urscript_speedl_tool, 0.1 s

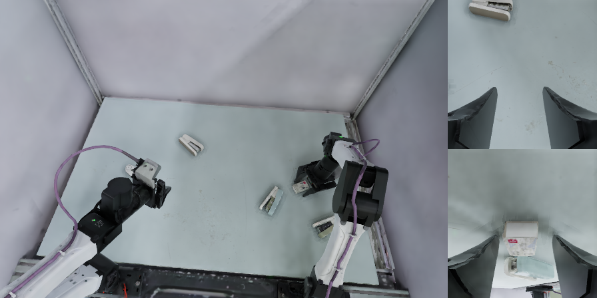R 317 926 432, -16 99 -6, 36 0 -93, 60. L -178 780 368, 47 39 79, 86 -1 -50, 50. Camera 938, 2 84 54, 100 -2 0

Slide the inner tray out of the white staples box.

speedl(in_tool([-0.004, -0.001, -0.001, 0.03, 0.06, -0.01]), a=5) # right
rq_move(97) # right
speedl(in_tool([0.000, 0.000, 0.000, 0.00, 0.00, 0.00]), a=5) # left
rq_move(110) # left
